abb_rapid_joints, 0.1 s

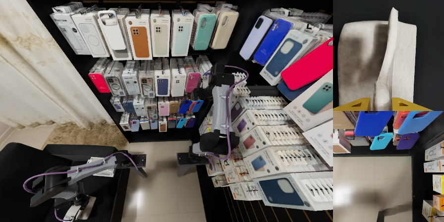R joints -13 77 97 -82 -5 -11, 277 -258 611, 48 -1 -88, 0 -100 1, 93. L joints 118 152 62 24 -15 -51, -230 551 91, -42 23 -88, 18 97 17, 8. Camera -183 -5 1092, 60 -5 -80, -5 -100 2
T_ROB_R: MoveAbsJ [-12.5,76.6,97.0,-82.2,-5.0,-11.2], vmax, fine, tool0;
T_ROB_R: g_MoveTo 93.0;
T_ROB_L: MoveAbsJ [117.8,151.6,61.6,24.4,-15.3,-50.9], vmax, fine, tool0;
T_ROB_L: g_MoveTo 8.5;

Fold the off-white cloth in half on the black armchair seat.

T_ROB_L: MoveAbsJ [123.0,156.3,54.8,47.6,-2.8,-49.9], vmax, fine, tool0;
T_ROB_L: g_MoveTo 3.5;
